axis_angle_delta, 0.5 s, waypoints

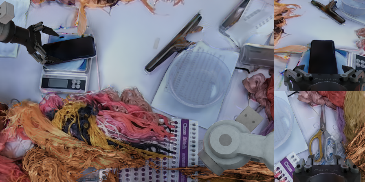R 370 -188 71, 26 -22 -94, -63 -77 0, 49. L 615 349 63, 23 -63 -74, -94 -35 0, 100. Camera 116 27 942, 40 6 -91, 14 -99 0

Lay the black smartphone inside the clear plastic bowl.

right position: 2.6 -2.0 -2.8; gripper: 4.8
left position: 0.5 -1.5 -1.9; rotation: 0.93 -0.16 0.32 0.1; gripper: 9.7
